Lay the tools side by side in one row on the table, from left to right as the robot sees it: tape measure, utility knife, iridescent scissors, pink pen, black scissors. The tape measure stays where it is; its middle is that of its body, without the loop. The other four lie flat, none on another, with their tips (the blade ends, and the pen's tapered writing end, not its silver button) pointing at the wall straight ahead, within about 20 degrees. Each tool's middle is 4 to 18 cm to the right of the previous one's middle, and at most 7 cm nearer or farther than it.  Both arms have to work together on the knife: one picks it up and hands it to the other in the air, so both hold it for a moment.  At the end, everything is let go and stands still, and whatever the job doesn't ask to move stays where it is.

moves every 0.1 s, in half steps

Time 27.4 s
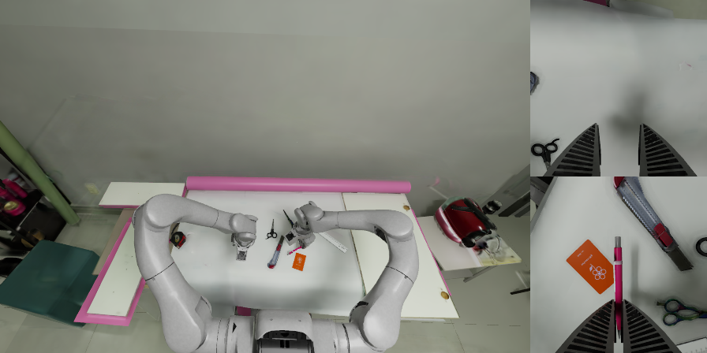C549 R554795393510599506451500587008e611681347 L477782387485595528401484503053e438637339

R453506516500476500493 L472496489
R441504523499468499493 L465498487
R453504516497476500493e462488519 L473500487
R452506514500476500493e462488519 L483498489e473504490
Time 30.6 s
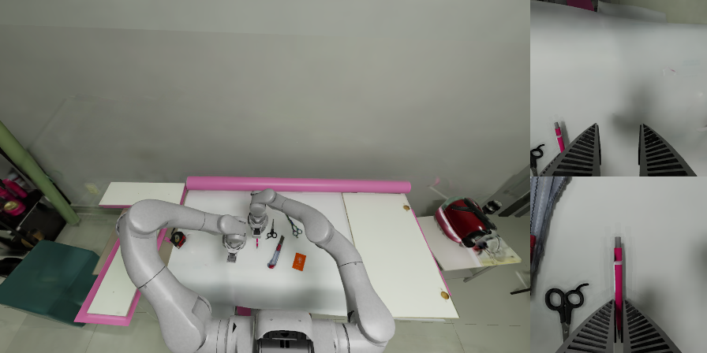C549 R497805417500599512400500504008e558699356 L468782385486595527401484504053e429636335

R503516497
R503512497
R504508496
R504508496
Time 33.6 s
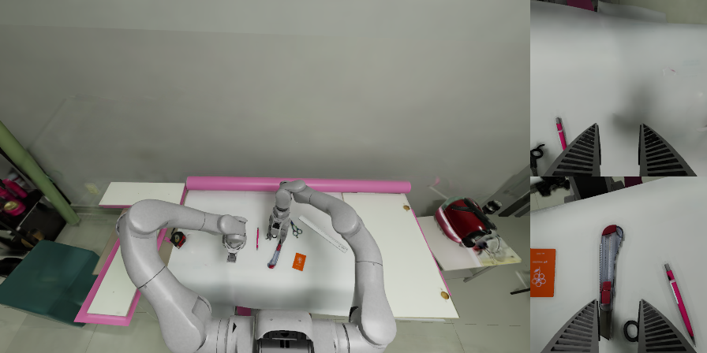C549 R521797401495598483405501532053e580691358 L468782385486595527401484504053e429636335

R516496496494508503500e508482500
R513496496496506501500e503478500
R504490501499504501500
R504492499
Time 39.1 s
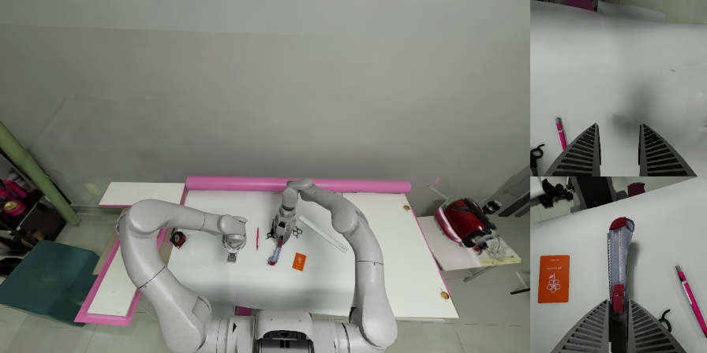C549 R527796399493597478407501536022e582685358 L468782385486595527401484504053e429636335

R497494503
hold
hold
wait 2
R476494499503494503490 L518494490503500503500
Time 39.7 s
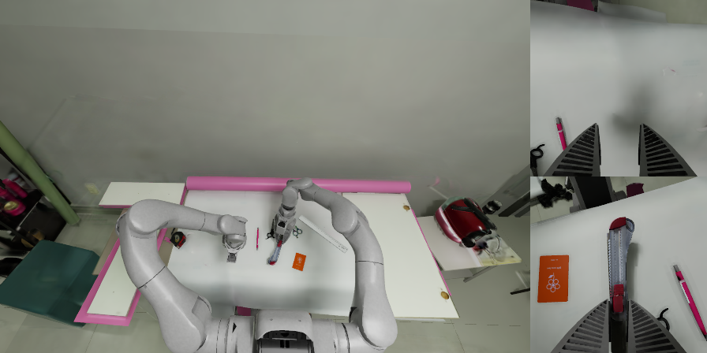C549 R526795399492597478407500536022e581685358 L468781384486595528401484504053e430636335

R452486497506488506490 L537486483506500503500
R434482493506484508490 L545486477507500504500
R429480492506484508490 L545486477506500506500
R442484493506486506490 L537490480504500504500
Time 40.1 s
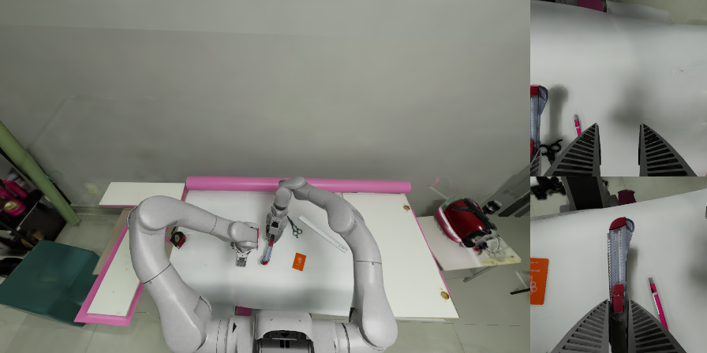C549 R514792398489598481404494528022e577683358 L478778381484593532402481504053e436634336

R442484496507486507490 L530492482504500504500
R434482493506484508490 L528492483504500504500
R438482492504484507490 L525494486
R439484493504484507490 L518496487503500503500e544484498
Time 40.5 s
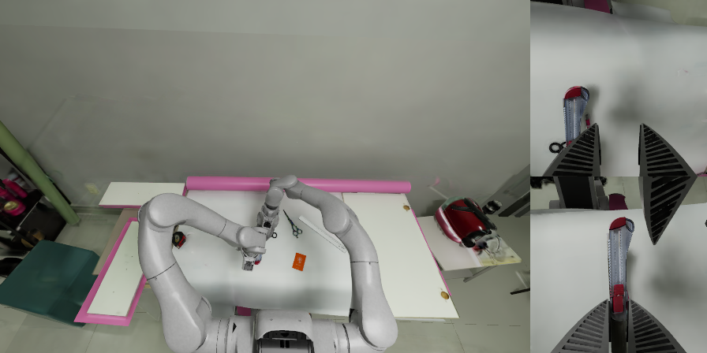C549 R502787398485598484402488518022e572682358 L483776378482592534402479504053e442633338

R442488490503486508490 L516496490e544482496
R445490490503488508490 L513494496504500501500
R463496492503490506490 L510494499
R469498492501492504490
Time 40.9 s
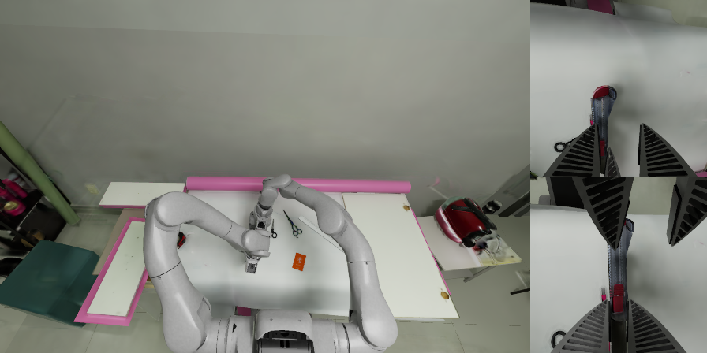C549 R493785397482597485402483511022e568683358 L486775377481592535402479504053e447631337

R472498494501492504490 Le518492496
R475498494500492503490 Le520490494
R479498493501494501490 L496498504
R483500492 L497500503
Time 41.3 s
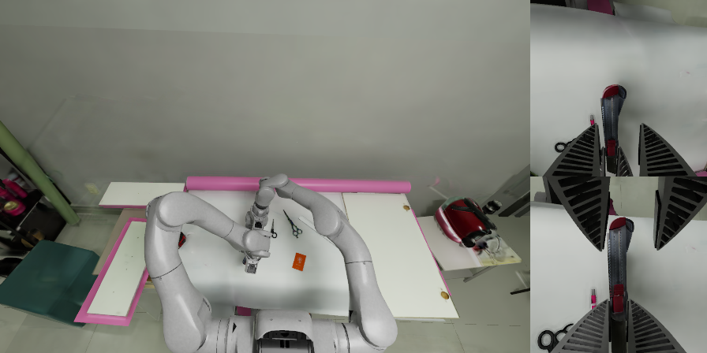C549 R488784397480597485402481507022e565684358 L486775376481592535402479504053e449629336

R486500494500496503490
R487498499
R487500496
R487502493501496501490 Le514494497
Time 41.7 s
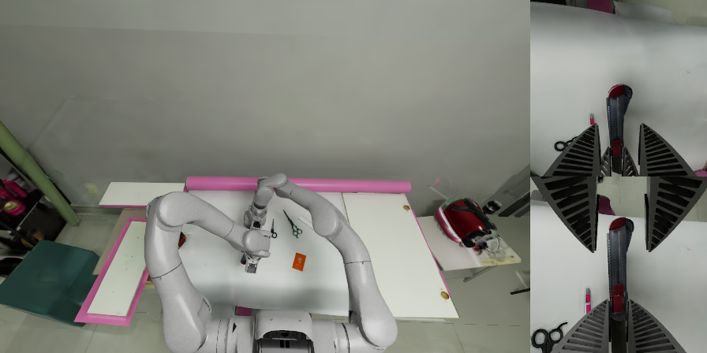C549 R486783397479597486402480506022e564685358 L486775377481592535402479503053e449629336

R490502493 Le514494497
R496502496
hold
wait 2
L497516506
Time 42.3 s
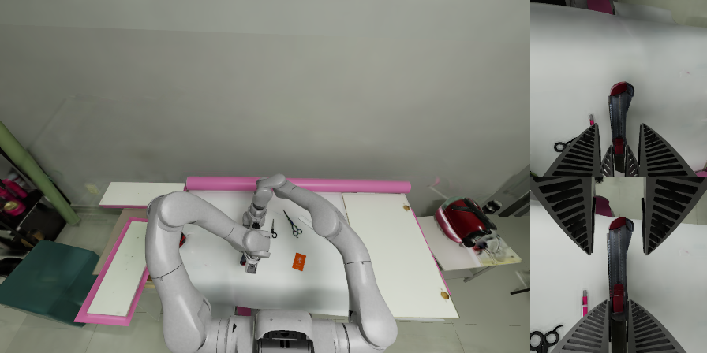C549 R484783396479597486402479505022e563685358 L486775376481592535402479503053e450628335

L494528511501498501500
L497526511
L499524510
L499520510
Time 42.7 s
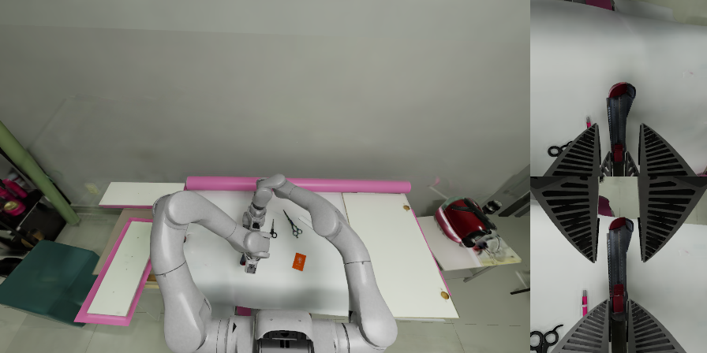C549 R484783396479597486402479504022e563685358 L484780378480591535402478502053e453631339

L500518508
L501514507
L501510504
L500510506
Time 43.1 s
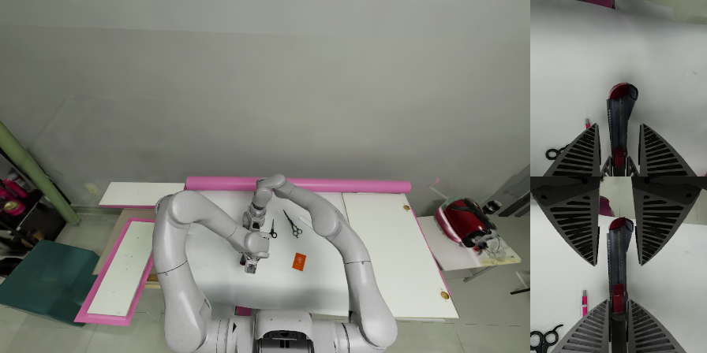C549 R484783396479597486402479504022e563685358 L484782379480591535402478502053e454633340

L500512506500498500500
L500512506
L499510504
L500506503
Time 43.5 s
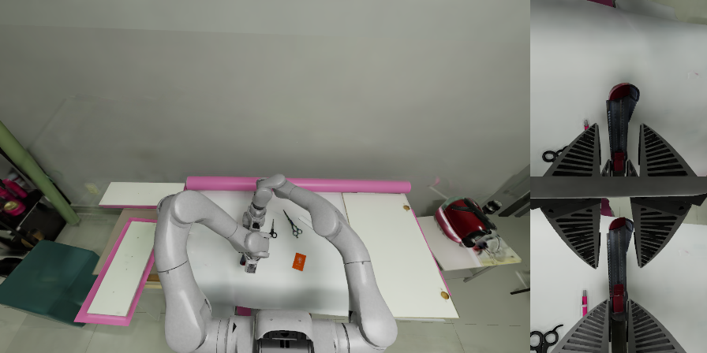C549 R484783396479597486402479504022e563685358 L484785380480591535402478501053e454635341

hold
hold
hold
L501502501501500499460
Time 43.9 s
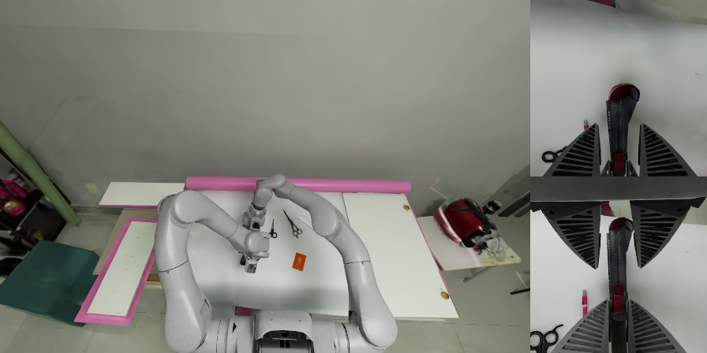C549 R484783396479597486402479504022e563685358 L484785380479591535403478501053e455635342

L503502500501500499460
L500502497500500500465
L503502497500502500472
L503502497500502500472
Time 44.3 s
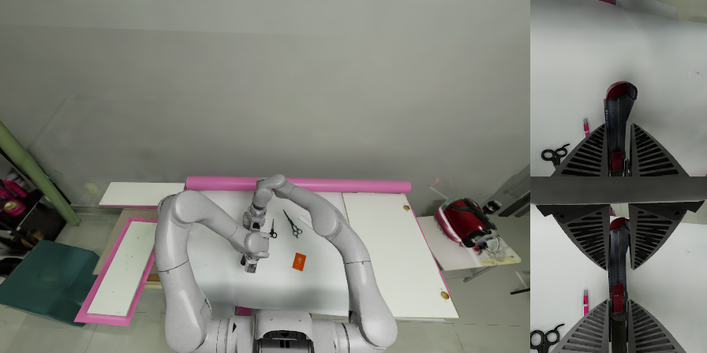C549 R485783396479597486402480504022e563685358 L484785381479591536402478500029e455635342

L503502497500500500472
L501502496
L501502496
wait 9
R499498501500500500532
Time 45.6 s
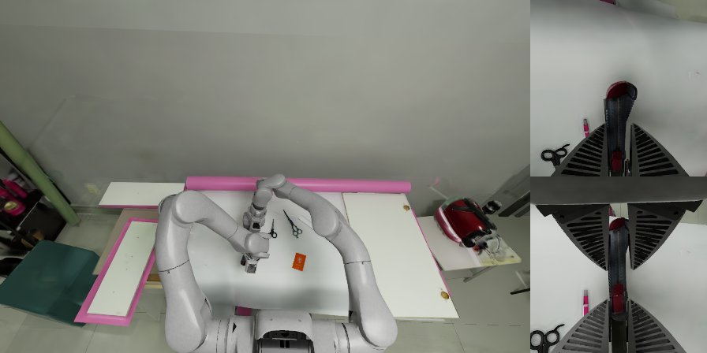C549 R485783396479597486402479504024e563685358 L484785381479591536402478500029e455635342

R499498501500500500532
R504476504500500500528
R516456507499498499506
R538452524506496497500
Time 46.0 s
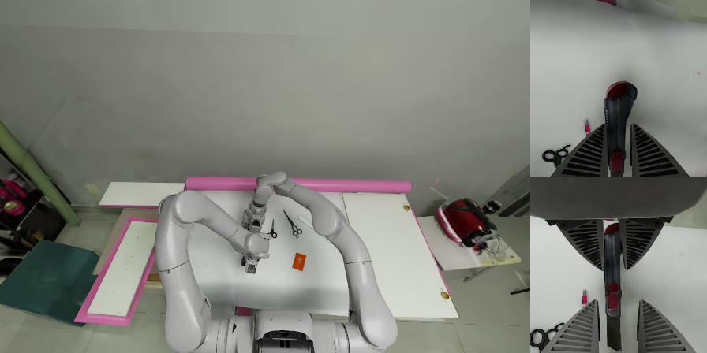C549 R485778396478596485402478504053e564683358 L484785380480591536402478500029e455635342

R557462539511492494500
R552474532510494493500
R555496535513494493500 L477502506500500497490
R568510542516490493500 L455504511499500496490
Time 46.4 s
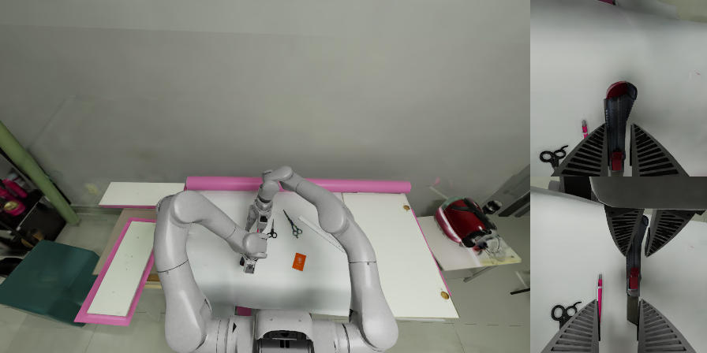C549 R492774402481598490402481498053e567678358 L483786381480591536402479500029e454635342

R564510538513490493500 L455500511499500496490
R558514535513492493500 L451500513497500494490
R560520537514490494500 L436502516496498493490
R562520537514490494500 L434500519497498492490
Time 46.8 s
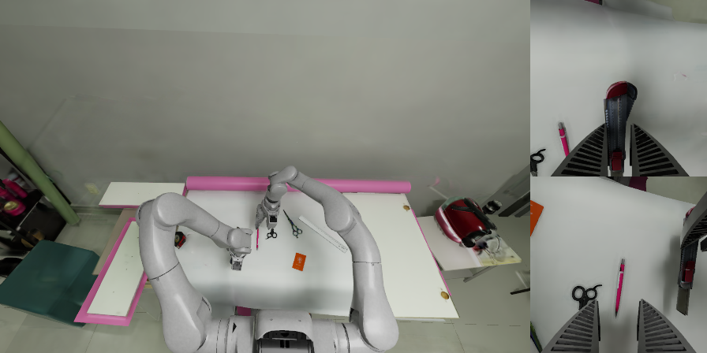C549 R503778409484599498402484489053e572675358 L471787382483593533402482500029e444633339

R562522537514492494500 L435498523499498493490
R561524538514492494500 L432498523499498493490e425504471
R561522538516492496500e542504497 L431498524499500493490e416510468
R561522538516490496500e545506497 L431502519497498492490
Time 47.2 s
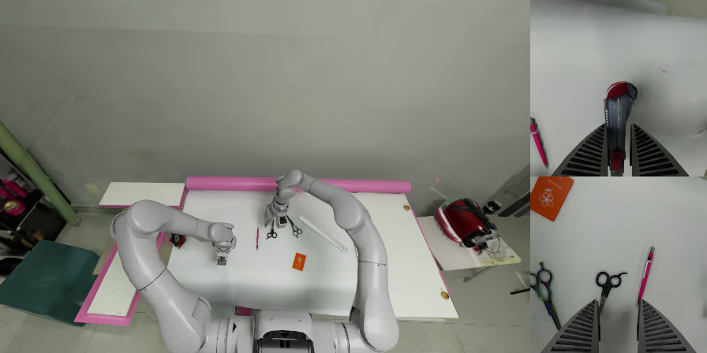C549 R515783416487599509403489480053e580674357 L455788387488594531401488500029e429635333

R555526535514492497500 L429502520497498492490
R557528534514492497500 L429500523497498492490e428520462
R560528534514490497500 L429504523499498493490e414536459
R561526535514490497500 L429512517497498492490
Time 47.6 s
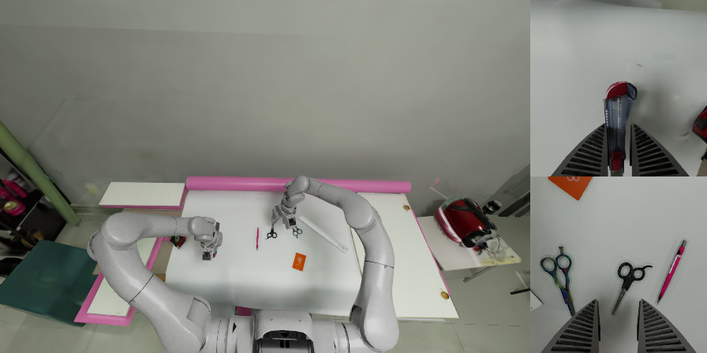C549 R524788423487598517405492471053e588675356 L442789391493595530400493500029e415639326

R560524537514492497500 L428514516497498492490
R558524535514492497500 L431522516497496492490e422566459
R558524535514490497500 L435534512497496492490
R554522531513492499500e542518489 L442536507496498493490
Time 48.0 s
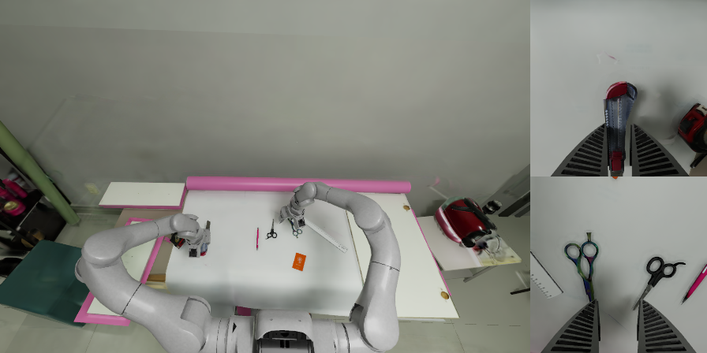C549 R534792429486596526407497464053e595676354 L429794395498596529400498499029e403650320

R535516518507496499500e528516491 L460524500
R527514513506496500500 L477528497e473546490
R527512518507496499500 L486536497e469556489
R531514517507496499500 L484546487
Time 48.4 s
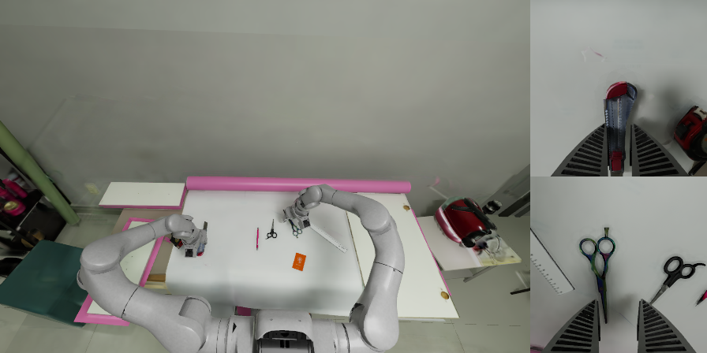C549 R539794433485594530408498460053e600678353 L425799396499596528400499499029e399657318

R528514514504496499500 L486538489
R523510508504498499500 L489524497e484534493
R521508510 L492518503e482536490
R523508508504500499500 L491526486
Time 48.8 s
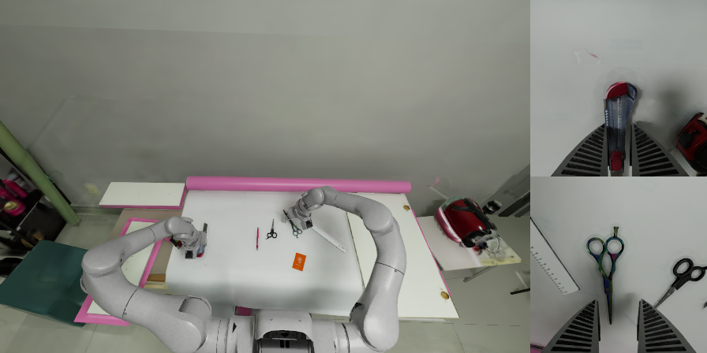C549 R541796434484594531409498459053e602678352 L424803396499596528400499499029e397662318

R521508510 L493522487
R520510508503498497500 L492514497
R518508510 L493512501e493518496
R520508508503498497500 L494512503e493520496
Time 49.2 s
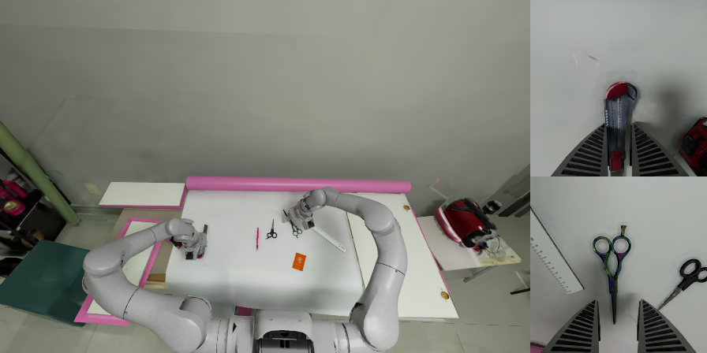C549 R543797435483593532410499457053e603679351 L424805396499596528400499499029e396665319

R518506507 L491518492
R514506506 L491512492
R511504503 L492504497
R511504503 L494500500
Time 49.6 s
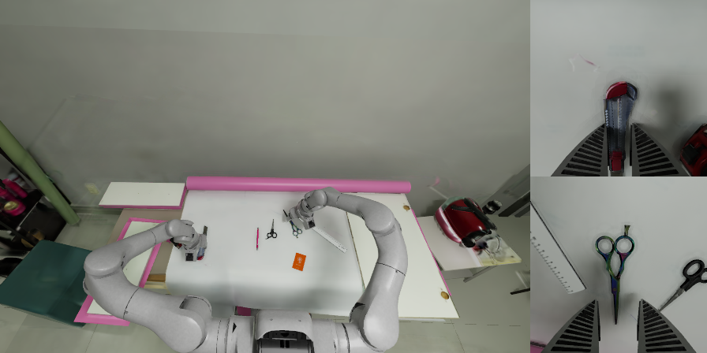C549 R543797435483593533410499457053e603679351 L424807395499596527400499499029e396666319

R511504503 L494500500
R513504504 L494500500
R510502504 L494500500
R506502503 L496500499
R504502501
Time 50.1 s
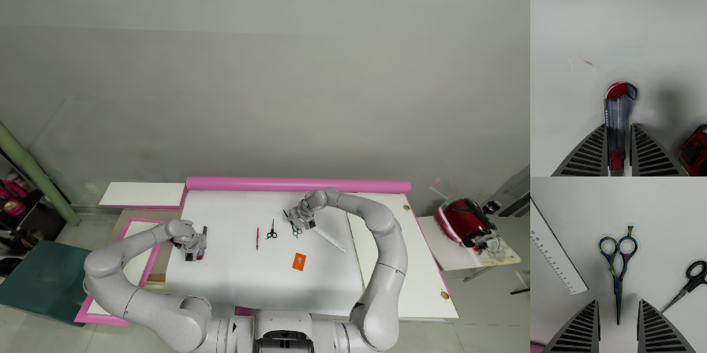C549 R544797436484593533410500457053e603679351 L424807395499596527400499498029e396666319

hold
hold
hold
hold
R501526499500500500489 L500500500499500499526
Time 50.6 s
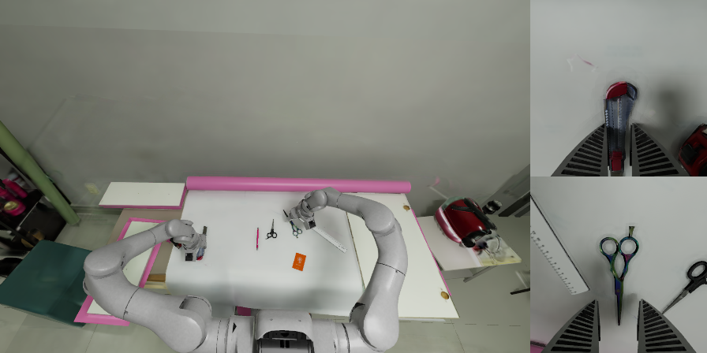C549 R545798436484593533410500457050e603680351 L423807395498596527400499499029e396666318

R501552496501500501489 L500500500499500499526
R501550493500500500494 L501470499500500500524
R499536493 L503442497500500500505
R497522497 L506438503
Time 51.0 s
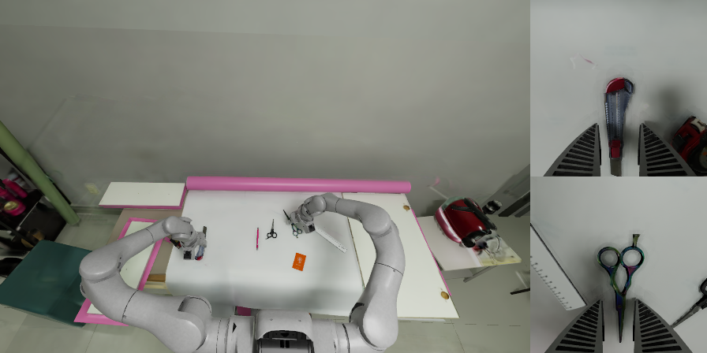C549 R545806435484593534410500457041e603684352 L423800395498596527400498498052e395665315

R496512499 L506444503
R497506500 L504454499e490500473
L506460500e491502477
L506472497
